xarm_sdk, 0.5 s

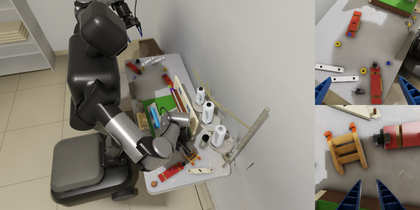R 346 -274 61, 14 -16 -98, -97 -21 -11, 24. L 235 519 283, 31 -53 -79, -87 -50 0, 101. Camera 115 -677 1085, 14 58 -80, 97 -23 0
right.set_servo_cartesian([345.9, -273.9, 61.2, -173.7, -10.6, -78.8])
right.set_gripper_position(199)
left.set_servo_cartesian([234.9, 518.5, 283.1, -179.8, -38.1, -60.2])
left.set_gripper_position(850)

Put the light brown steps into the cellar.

right.set_servo_cartesian([359.8, -288.8, 55.2, -180.0, -15.1, -63.4])
right.set_gripper_position(206)
left.set_servo_cartesian([235.0, 518.5, 283.2, -179.7, -38.2, -60.2])
